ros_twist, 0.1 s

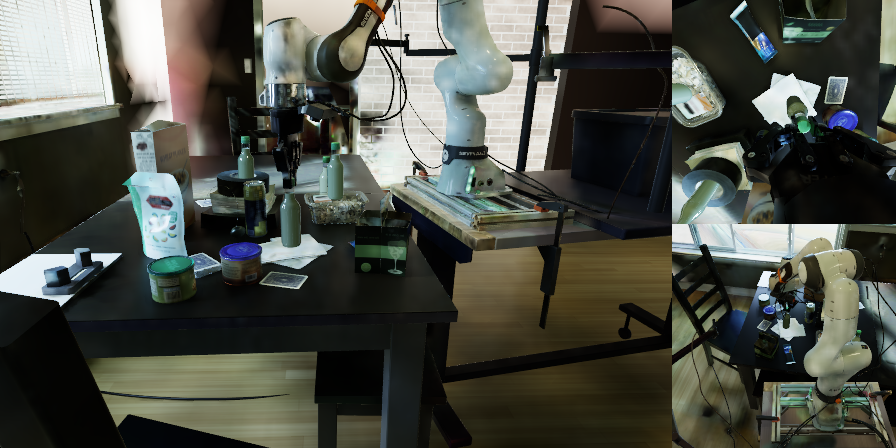R 537 180 178, -1 2 -100, 44 90 1, 26. Camera 649 1162 402, -21 -93 -32, -98 22 0

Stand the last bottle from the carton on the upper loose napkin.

twist: {linear: {x: 0.001, y: -0.004, z: -0.030}, angular: {x: -0.04, y: 0.02, z: 0.00}}
gripper: {position: 0.000}
